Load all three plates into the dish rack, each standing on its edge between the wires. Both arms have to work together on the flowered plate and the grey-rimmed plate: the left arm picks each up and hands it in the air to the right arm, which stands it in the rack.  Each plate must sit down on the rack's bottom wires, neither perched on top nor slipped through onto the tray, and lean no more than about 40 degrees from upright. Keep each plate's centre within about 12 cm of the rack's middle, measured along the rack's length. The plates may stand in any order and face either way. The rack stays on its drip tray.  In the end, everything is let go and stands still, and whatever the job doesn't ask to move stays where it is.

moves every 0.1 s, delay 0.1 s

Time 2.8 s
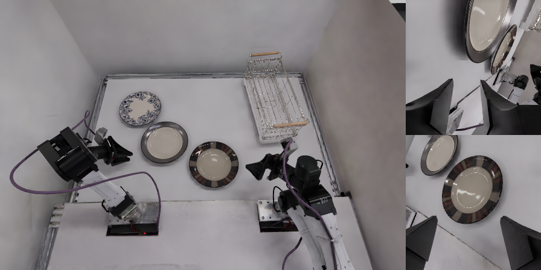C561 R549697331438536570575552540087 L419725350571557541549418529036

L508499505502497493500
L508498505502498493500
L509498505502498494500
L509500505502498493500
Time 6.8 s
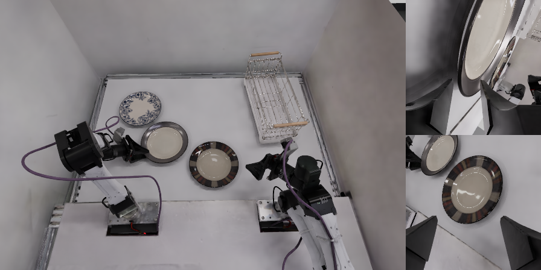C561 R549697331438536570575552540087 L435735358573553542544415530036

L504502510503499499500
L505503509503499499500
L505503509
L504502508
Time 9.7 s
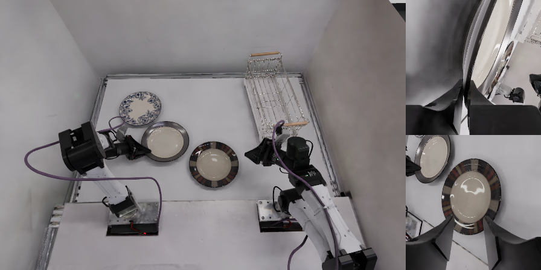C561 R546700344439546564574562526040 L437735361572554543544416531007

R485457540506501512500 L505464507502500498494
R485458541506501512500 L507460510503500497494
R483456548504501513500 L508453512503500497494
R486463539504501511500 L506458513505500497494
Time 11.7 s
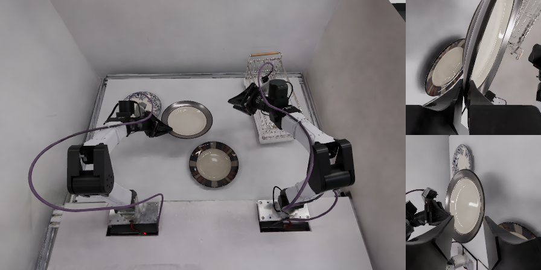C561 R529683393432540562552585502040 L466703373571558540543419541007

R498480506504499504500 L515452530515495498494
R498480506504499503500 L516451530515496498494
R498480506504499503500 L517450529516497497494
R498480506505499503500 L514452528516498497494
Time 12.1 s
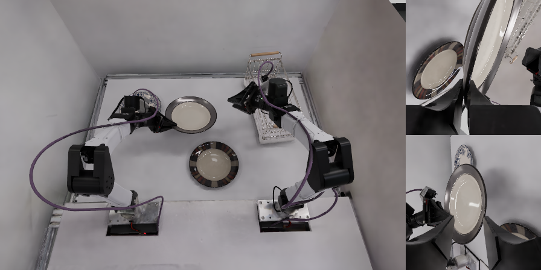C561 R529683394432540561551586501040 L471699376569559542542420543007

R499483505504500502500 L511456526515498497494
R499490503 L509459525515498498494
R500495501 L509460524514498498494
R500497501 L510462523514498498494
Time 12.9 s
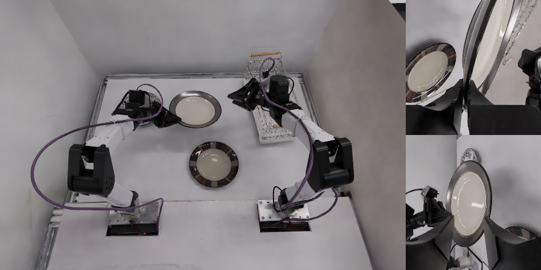C561 R528679395431536562549587504040 L475695379569559543542420543007

L504464522515499497494
L504465521515499497494
L504465520515499497494
L504465520515499497494
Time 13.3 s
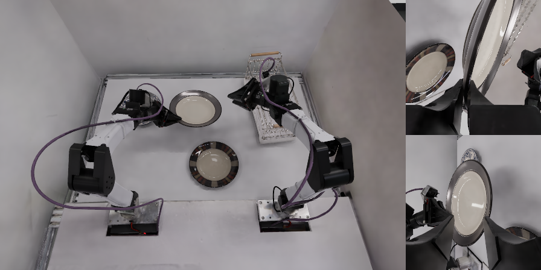C561 R528679395431536562549587504040 L475694380569558543541420543007

L504468519515499498494
L503474515513500498494
L502482510510500499494
L501488506507500499494
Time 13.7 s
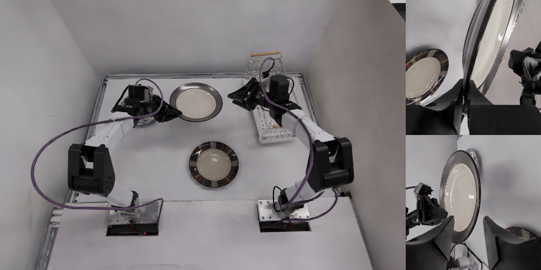C561 R528679395431536562549587504040 L476689384569554548540416537007

L500491504505500499494
L500493502504500500494
L500495500
L500496499
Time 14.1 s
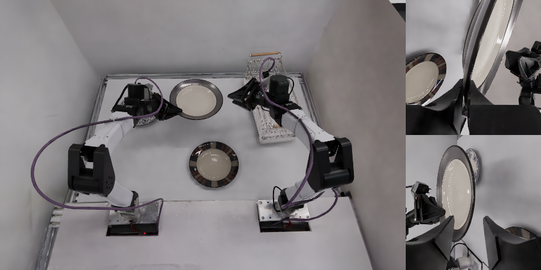C561 R528679395431536562549587504040 L476687385569552550540414533007

L499497499
hold
hold
hold
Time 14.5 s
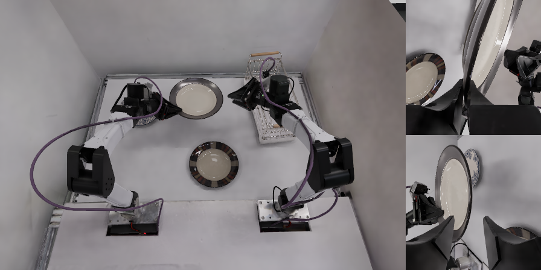C561 R528678395431536563549587504040 L476686385569551551540414532007

hold
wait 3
R496503502500500501512
R492505503499500502512
R483510507499500504508
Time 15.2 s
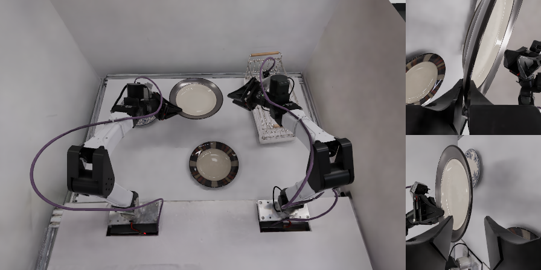C561 R528678395431535563549587505047 L476686385569551551540414532007

R475517509498499505500
R471524512497499504500
R473528513496500502500
R481525512496501501500
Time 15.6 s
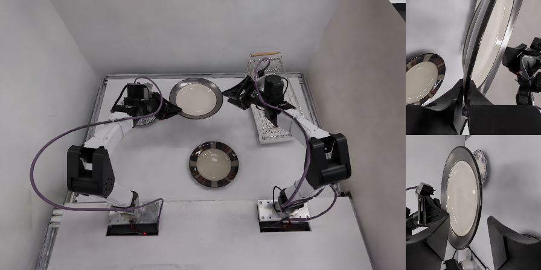C561 R522679397428532562545589507052 L476686385569551551540414532007

R485518511
R487514511
R487513511
R487512510
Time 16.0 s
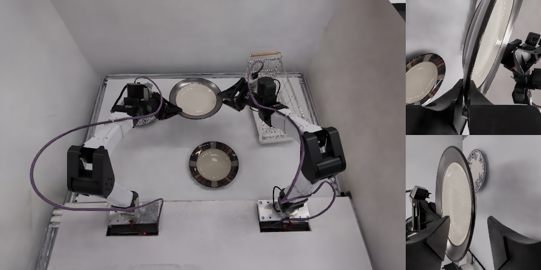C561 R518683399429532562544589504052 L476686385569551551540414532007

R488510510
R489507510
R488506511
R489507510
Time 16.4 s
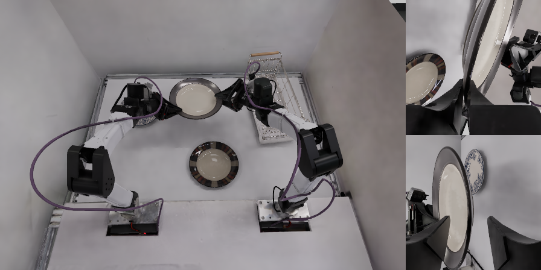C561 R516685400429533562545589504052 L476686385569551551540414532007

R491507508
R493506506
R495505506
R495505505
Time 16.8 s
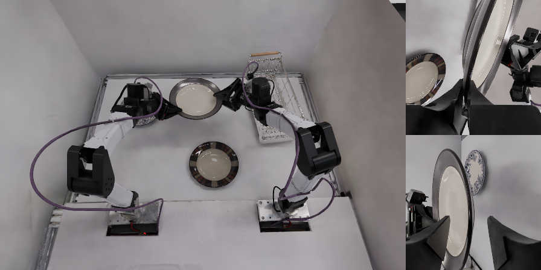C561 R515686401429533562545589504052 L476686385569551551540414532007

R495505505
R495505504
R497503502
R498501501
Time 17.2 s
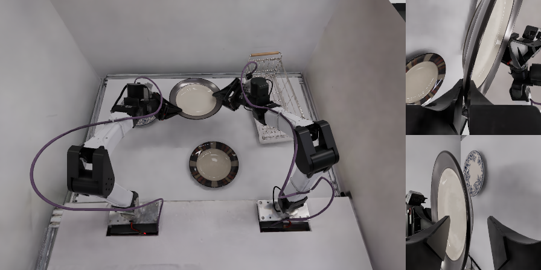C561 R514687402429533562545589503052 L476686385569551551540414532007

hold
hold
hold
hold
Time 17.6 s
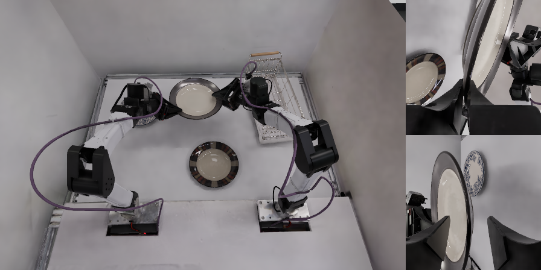C561 R513687403429533562545589504052 L476686385569551551540414532007

hold
R500500500500500500460
R500500500500500500460
R500500500500500500460
R500500500500500500487
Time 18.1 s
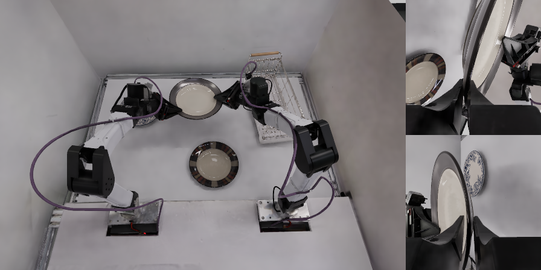C561 R513687403429533562545589504009 L476686385569551551540414532007

R500500500500500500494
R500500499500500500495
R500500500500500500495
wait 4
L501500500499500499530
L500500500499500499530
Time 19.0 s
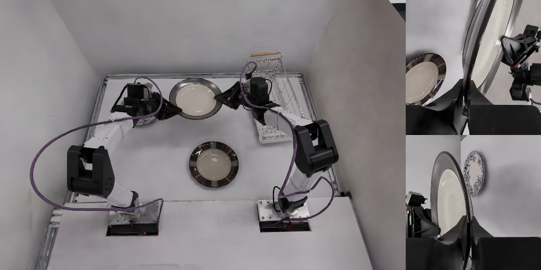C561 R513687403429533562545589503006 L476686385569551551540414531008

L500501500499500500526
R499493499 L499508496496499501500
R499492499503499501495 L500508496496500501500
R499492499503499501495 L499508496496499501500
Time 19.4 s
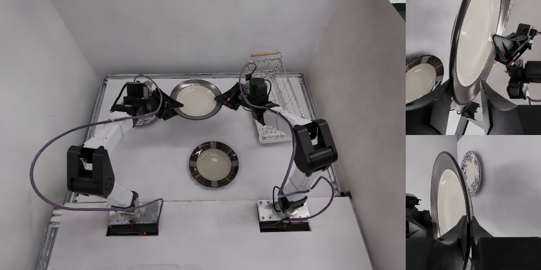C561 R514689403430535562546589501006 L477684386570549552539413529036

R499492499503499501495 L499508497496499501500
R499493499503499501495 L495506494497499501500
R499493499 L492504491497499501500
R506490499503499499495 L482500484497499501500
R513487499503500498495 L475495477
R527481500503501494495 L468499475498499500500
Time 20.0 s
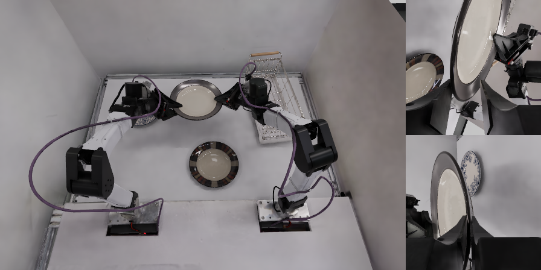C561 R514689403430535562546589502006 L474683384569550552539413531036

R538475499503501491495 L467505476498498501500
R543471500502501490495 L472514478496498501500
R543461501504501490495 L472528483494496502500
R539455499505499489495 L470536487493493502500
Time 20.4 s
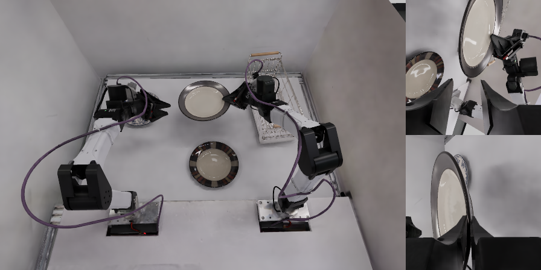C561 R524688404436542564556583500006 L464678381567547558536412530036

R538455496505498488495 L467540490494490502500
R538457494504498486495 L465540495496488502500
R539460493503499485495 L464538499498487502500
R537463491501499485495 L463537503499486502500
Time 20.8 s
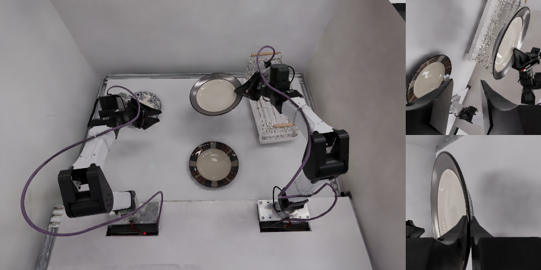C561 R536678406443547567566575504006 L453687378560550563531414539036

R535464490501500484495 L462537504499485502500
R535465490501501483495 L461537505498483503500
R535466490502502482495 L461537505498483503500
R533468490501502482495 L460538506498482503500
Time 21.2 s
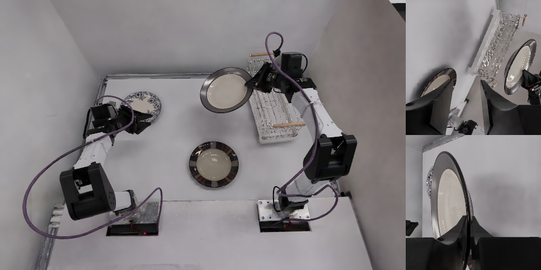C561 R545668406450553569577563508006 L442695379550550571526413543036

R532470491501503481495 L459541506497481502500
R531473491501503482495 L459543506496481502500
R529478493500503481495 L459545506495481502500
R529483494499504481495 L458544505496481502500
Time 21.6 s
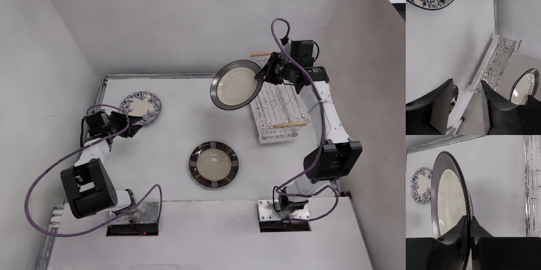C561 R552657405460556573587548511006 L430702381537550578519414547036

R528487496498504481495 L459543505496481502500
R526488497498504479495 L462546505496482502500
R525488496498504478495 L465548505496484502500
R521491496498504481495 L472543504497487502500
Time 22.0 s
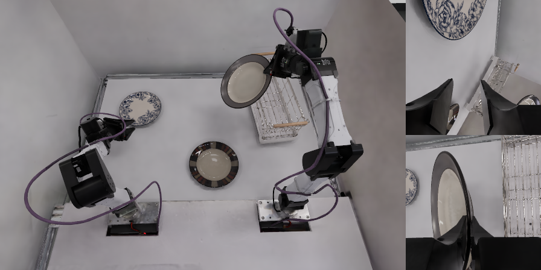C561 R558649404472559576594531511006 L419712383523552582511414551036

R519489495499504479495 L480544503497490502500
R518487494500504476495 L487544504498492502500
R517486495501504473495 L492541503498494502500
R518486495502504471495 L495537500498495502500
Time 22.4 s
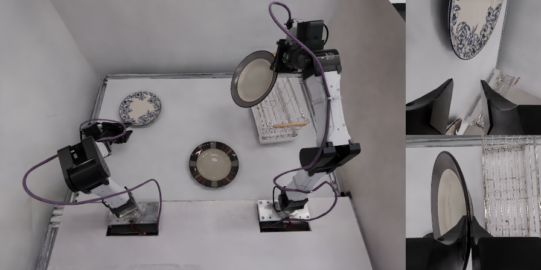C561 R562643404485560578599512510006 L413722385517553583507415552036

R518488495502504470495 L496524498498496502500
R519489495503505469495 L497515497499497502500
R526491501503506471495 L498514495497497502500
R533492505503506472495 L499516494496497501500
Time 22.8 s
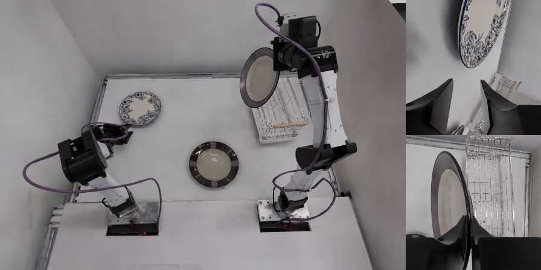C561 R563638402498558581599488512006 L412726387515551585507414551036

R546493513503507478495 L500517492495497500500
R553495519503506482495 L500518492495497500500
R555496523503506487495 L501516492495498500500
R556499527503505489495 L501512494496499500500
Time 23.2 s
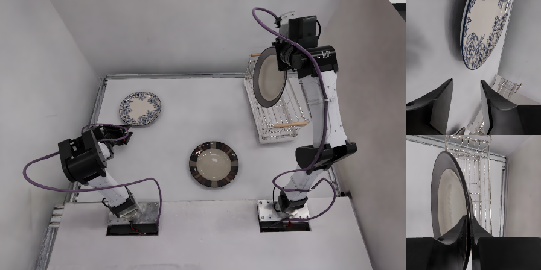C561 R572637403509556582595470510006 L412728386513553584507415552036

R550502529502503491495 L501505498
R545503531502500493495 L501502499
R532500525502500495495 L501501499
R529503526503499495495 L502501499
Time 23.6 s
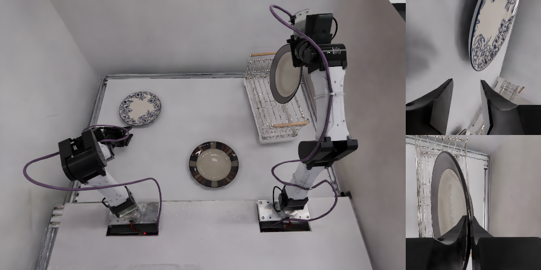C561 R586639410516556581593464506006 L412730385512554583506416554036

R526506528505499496495 L502501499
R524506525505500496495 L502501499
R521519529504501497495 L502501499
R517529529502501497495 L502501499
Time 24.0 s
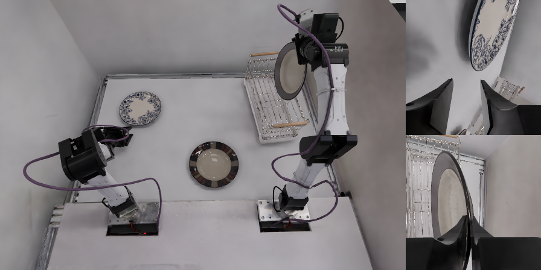C561 R592642416516555582593463507006 L412730385512554583506416554036

R513532529502501497495 L502501499
R511533529502501497495
R512529531504502497495
R513527531505502497495
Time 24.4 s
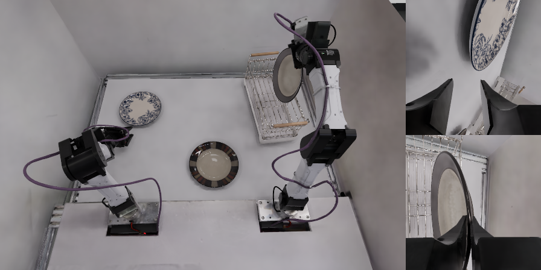C561 R593653422515556581592463509006 L412730385512555583506416554036

R513527530504502497495
R512525526503503497495
R512520522503503498495
R512516518503503498495
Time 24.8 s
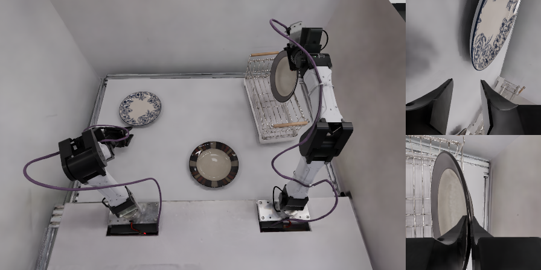C561 R593661428515555582592462508006 L412730385513555583506416555036

R512513515503503498495
R512511512503503498495
R512512511502503498495
R512513511501503498495
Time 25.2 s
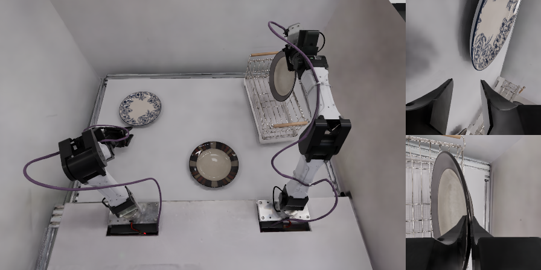C561 R593664431515554583592462508006 L412730385513555583506416555036

R512513511501503498495
R512514511501503498495
R512512508501503498495
R512509506501503498495
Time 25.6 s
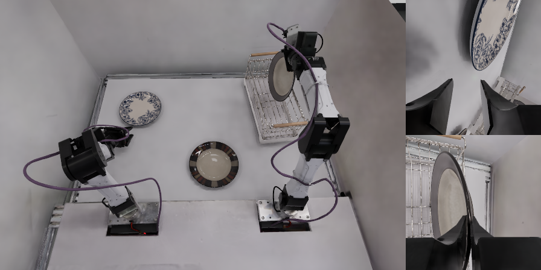C561 R593667433515554583592462508006 L412730385513555583506416555036

R512506505501503498495
R512505505501503498495
R512505504501503498495
R511505504500503498495
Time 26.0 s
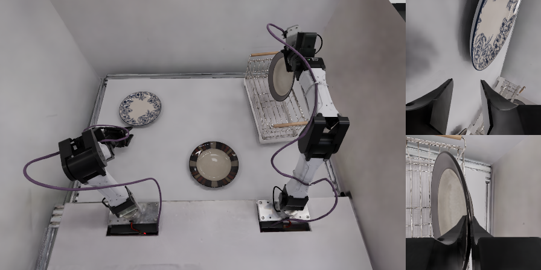C561 R594667434515553583592462507006 L412730385513555583506416555036

R509505502500502498495
R506503501
R503499499
R501496499
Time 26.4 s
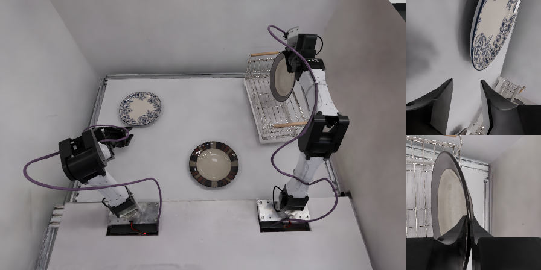C561 R596670435517553583592461506006 L412730385513555583506416554036

R500496499
R500496499
R499497499
R499497499
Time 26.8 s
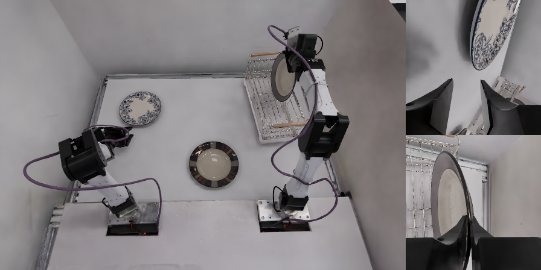C561 R597669435518553583592460505006 L412730385513555583506416554036

R499497499
R499497499
R499497499
R499497499
R499497499
R499498499
R499498499
R499497499
R499498499
R499498499
R499498499
R499498499
R502498499 L500502504
R504498498 L501503507
R508498498 L501507516
R511499497 L500508525
R513499497 L497505535503498501500
R512499497 L493501541505496502500
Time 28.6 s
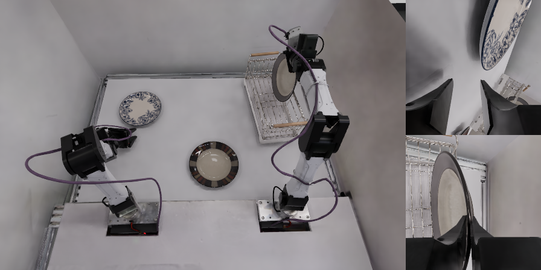C561 R598669435519553583592460504006 L416735386517558580506419558036

R507499498 L491496541505495503500
R501499498 L491495539505495503500
R498501499 L491494536504495502500
R498504499 L491494533504494502500
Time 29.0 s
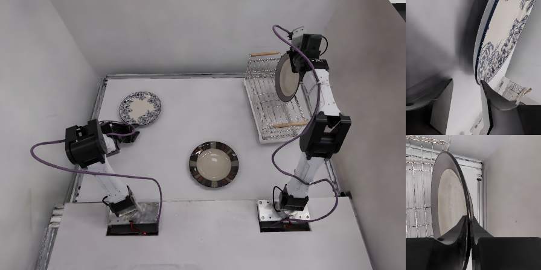C561 R601670435520553582591460504006 L417738394517557580508418557036

R498503499 L490494527503494501500
R498503499 L490493523503494501500
R498501500 L490493521503495501500
R499498501503498501495 L490494518503495501500
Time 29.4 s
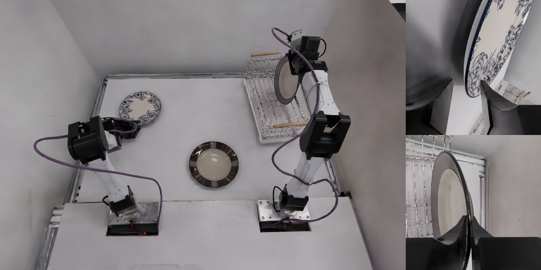C561 R601673434520555581591460505006 L417738399517557581508418556036

R499497501503498501495 L491494515503496501500
R498496501504498501495 L491494513502496501500
R499496501504498501495 L491494512502496501500
R499499500503498501495 L491494512502496501500
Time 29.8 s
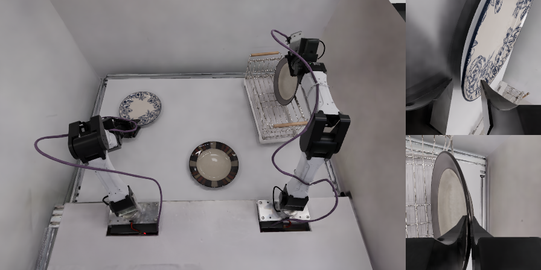C561 R601675434520555581591460505006 L417738401516556581507417556036

R499501499 L491494512502496501500
R499501499 L492494510502496501500
L495496506501497501500
L497498502
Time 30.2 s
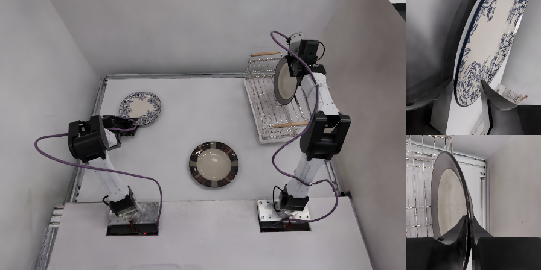C561 R601675434520553582591460504006 L415737403514555582507417555036

L499498501
L500498501
L500498501
L501498501
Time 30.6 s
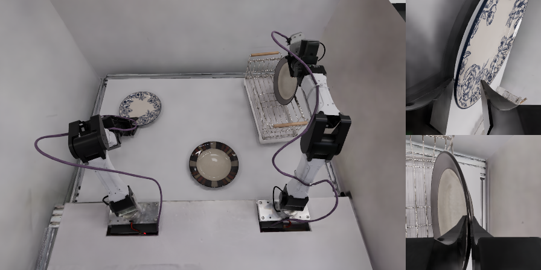C561 R601675434519553583592460504006 L414737403512556582506417555036

L500498501
hold
hold
R499500499499500500523 L500499500501500500464
